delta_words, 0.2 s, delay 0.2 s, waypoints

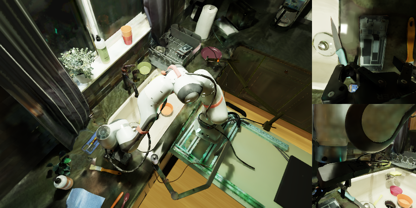R -264 1138 331, -4 100 2, -44 0 -90, 88. Camera 1182, 0 85 52, 100 0 0

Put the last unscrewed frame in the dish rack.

R right 17 up 6 near 5 tipnear 1 ccw 1 tipright 2 open 1
